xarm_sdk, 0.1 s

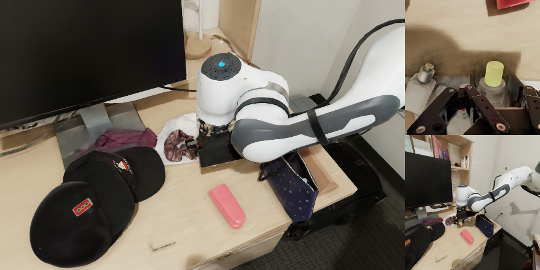R 670 141 19, 10 -3 -99, 30 95 0, 51. Camera 316 398 686, 51 -33 -79, -54 -84 0
arm.set_servo_cartesian([669.9, 141.3, 18.9, -179.8, 5.8, 162.4])
arm.set_gripper_position(490)

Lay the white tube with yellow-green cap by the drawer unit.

arm.set_servo_cartesian([669.7, 141.5, 18.6, -179.9, 5.8, 162.4])
arm.set_gripper_position(487)
